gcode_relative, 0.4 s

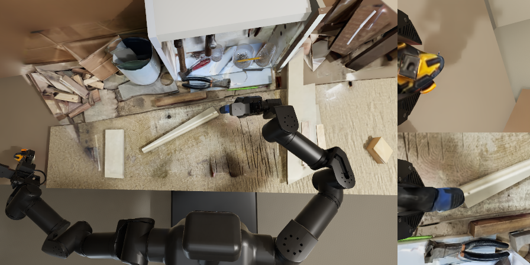R 513 -114 89, 13 36 -92, 98 8 17, 36. L 264 932 57, 37 60 -71, 85 -52 0, 70. Camera 278 -17 1201, 11 7 -99, 1 -100 -7

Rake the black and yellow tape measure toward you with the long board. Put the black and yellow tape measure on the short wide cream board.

T1 G91 G1 X-107.5 Y137.3 Z-20.3 A-0.2 B2.6 C20.7 S0.0
T2 G91 G1 X0.0 Y0.0 Z0.0 A0.0 B0.0 C0.0 S29.0
